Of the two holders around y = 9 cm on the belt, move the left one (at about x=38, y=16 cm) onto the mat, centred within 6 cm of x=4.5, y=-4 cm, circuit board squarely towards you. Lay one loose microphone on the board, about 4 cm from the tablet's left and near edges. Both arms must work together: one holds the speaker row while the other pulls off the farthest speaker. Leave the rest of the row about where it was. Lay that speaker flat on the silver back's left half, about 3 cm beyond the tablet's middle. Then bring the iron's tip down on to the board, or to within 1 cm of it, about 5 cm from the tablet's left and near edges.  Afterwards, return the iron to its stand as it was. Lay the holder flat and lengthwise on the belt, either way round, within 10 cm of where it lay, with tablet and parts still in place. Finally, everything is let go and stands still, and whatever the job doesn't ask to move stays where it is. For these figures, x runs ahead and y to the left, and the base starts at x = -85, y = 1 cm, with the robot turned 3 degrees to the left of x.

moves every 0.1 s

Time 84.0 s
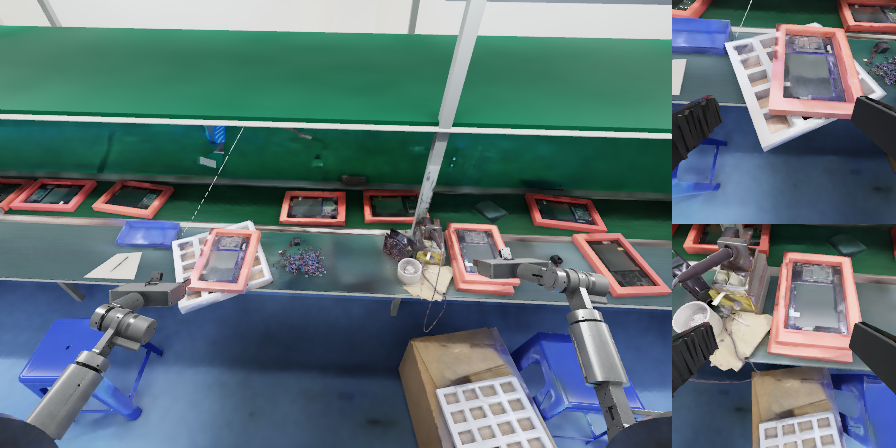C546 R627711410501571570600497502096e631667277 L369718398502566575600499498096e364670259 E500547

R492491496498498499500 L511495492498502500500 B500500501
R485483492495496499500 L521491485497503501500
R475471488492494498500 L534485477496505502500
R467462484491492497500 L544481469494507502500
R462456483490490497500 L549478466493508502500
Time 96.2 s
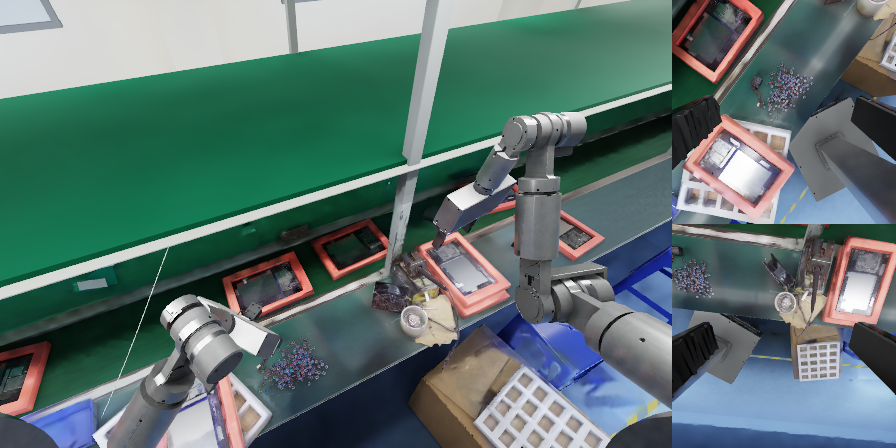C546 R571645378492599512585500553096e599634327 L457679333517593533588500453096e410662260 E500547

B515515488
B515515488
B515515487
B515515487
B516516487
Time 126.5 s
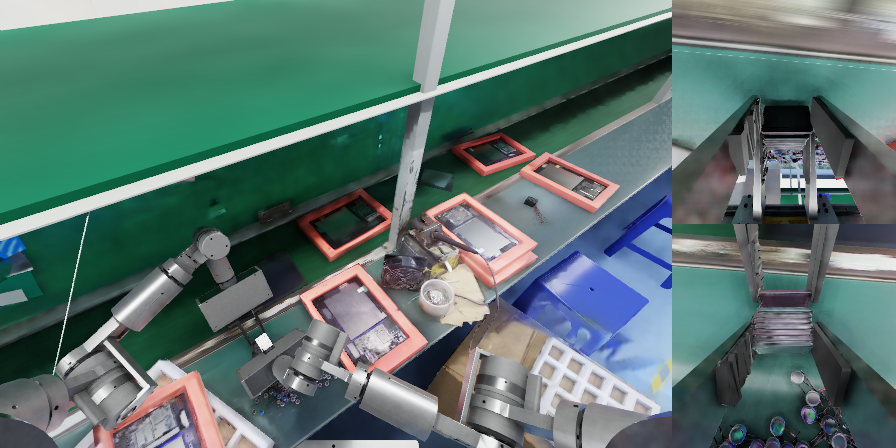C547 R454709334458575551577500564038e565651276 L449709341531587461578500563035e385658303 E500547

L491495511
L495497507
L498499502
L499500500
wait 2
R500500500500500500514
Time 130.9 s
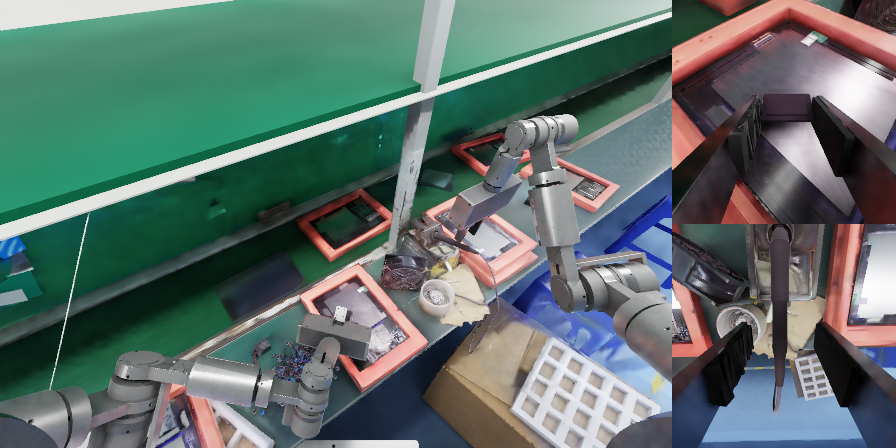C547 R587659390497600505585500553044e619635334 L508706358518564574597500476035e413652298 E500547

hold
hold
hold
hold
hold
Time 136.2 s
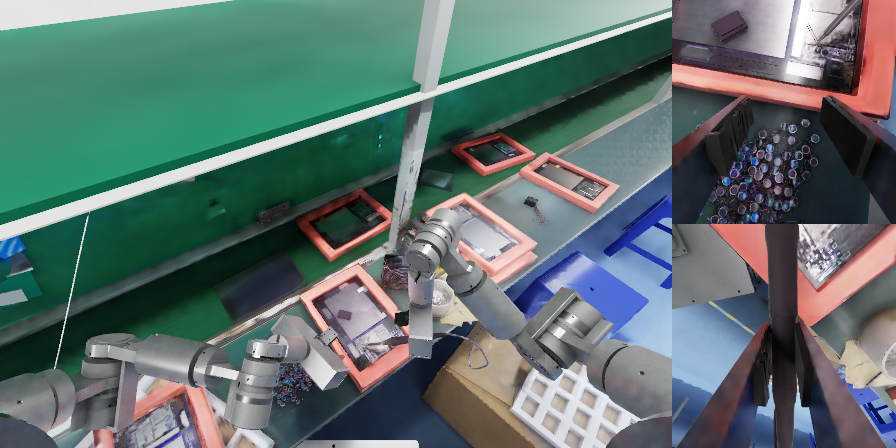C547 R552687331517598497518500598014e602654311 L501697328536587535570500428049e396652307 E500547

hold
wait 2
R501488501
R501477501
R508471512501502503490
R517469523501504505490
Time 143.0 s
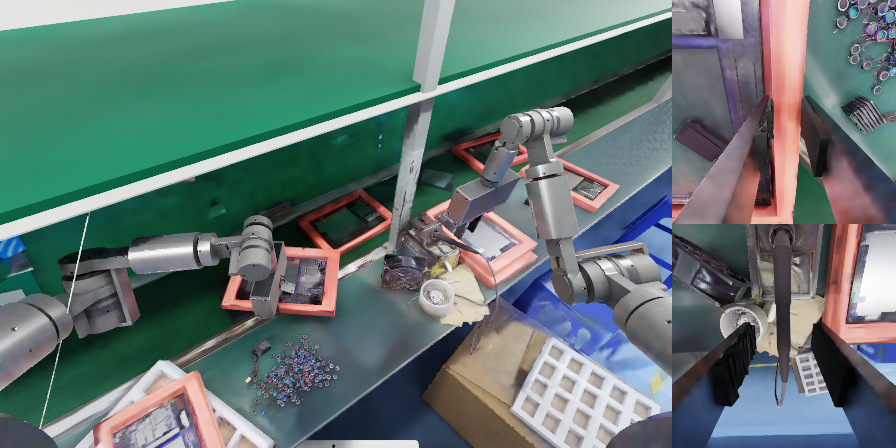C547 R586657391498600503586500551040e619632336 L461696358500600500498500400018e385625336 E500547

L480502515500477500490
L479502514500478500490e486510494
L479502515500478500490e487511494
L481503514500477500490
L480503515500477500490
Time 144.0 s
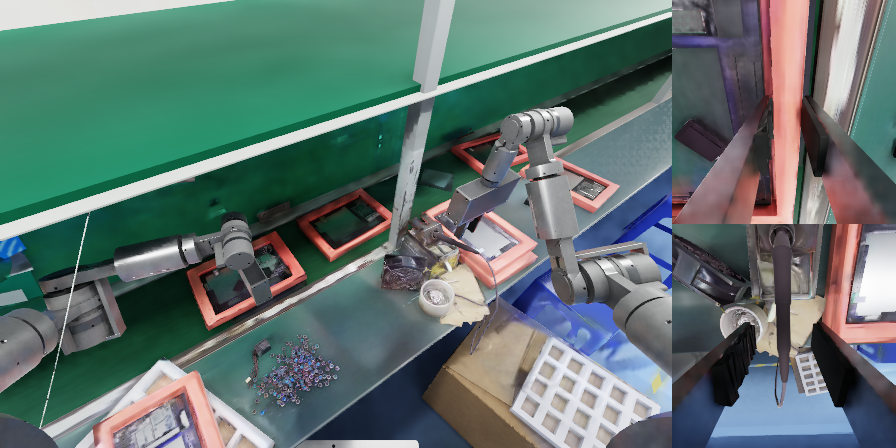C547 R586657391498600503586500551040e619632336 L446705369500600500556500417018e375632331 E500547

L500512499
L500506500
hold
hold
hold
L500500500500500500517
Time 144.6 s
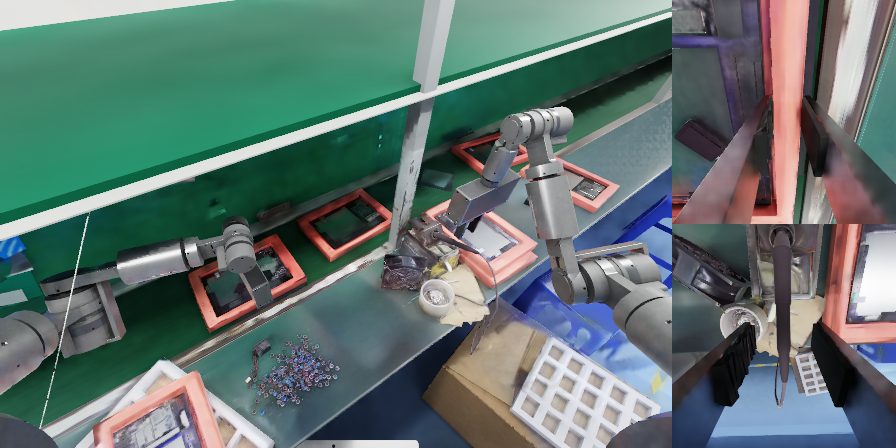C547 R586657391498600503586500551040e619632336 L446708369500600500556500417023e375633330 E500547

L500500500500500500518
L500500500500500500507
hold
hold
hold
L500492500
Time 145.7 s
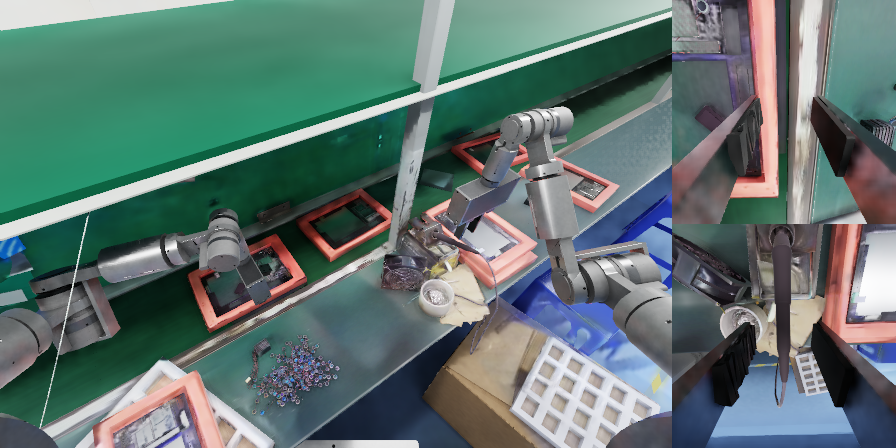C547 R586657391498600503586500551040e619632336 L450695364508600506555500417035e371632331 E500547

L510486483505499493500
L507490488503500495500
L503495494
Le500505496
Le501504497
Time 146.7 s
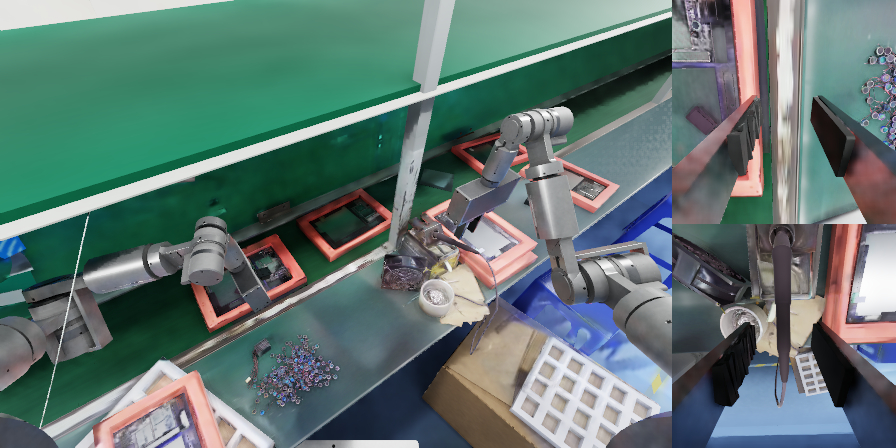C547 R586657391498600503586500551040e619632336 L452691360514598510555500417035e368635328 E500547

hold
hold
hold
hold
hold
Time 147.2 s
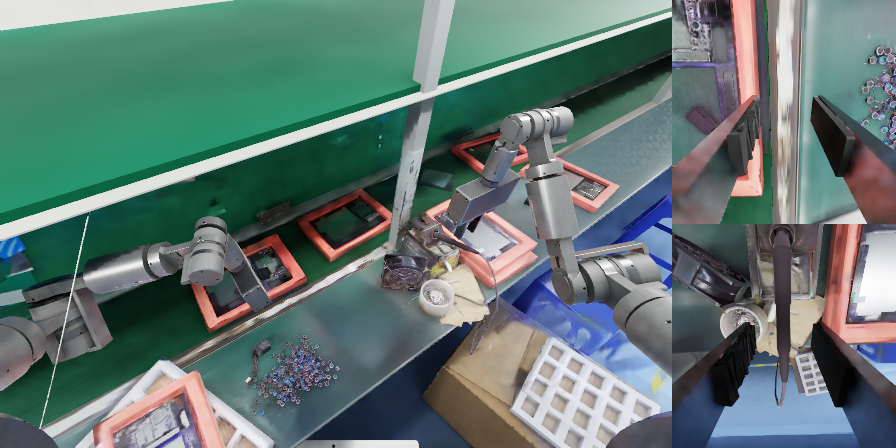C547 R586657391498600503586500551040e619632336 L452691360514598510555500417035e368635328 E500547

hold
hold
hold
hold
hold
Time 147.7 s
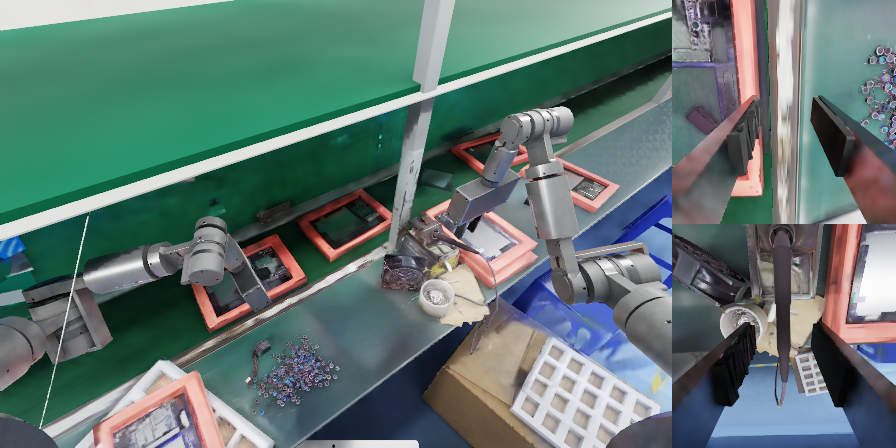C547 R586657391498600503586500551040e619632336 L452691360514598510555500417035e368635328 E500547

done
